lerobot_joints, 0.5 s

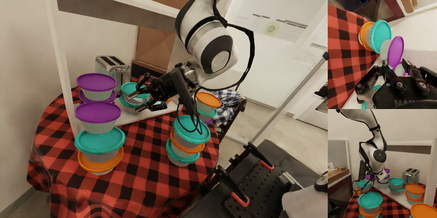R joints 19 21 -8 -137 108 137 -50, 510 206 229, 34 71 -62, 44 46 77, 44. Camera 178 415 494, 57 -61 -56, -59 -77 24
{"j1.pos": 19.5, "j2.pos": 20.6, "j3.pos": -8.4, "j4.pos": -137.2, "j5.pos": 108.1, "j6.pos": 137.0, "j7.pos": -49.9, "grip.pos": 50}

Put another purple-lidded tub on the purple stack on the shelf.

{"j1.pos": 19.7, "j2.pos": 21.1, "j3.pos": -8.6, "j4.pos": -136.9, "j5.pos": 108.0, "j6.pos": 136.9, "j7.pos": -49.5, "grip.pos": 50}
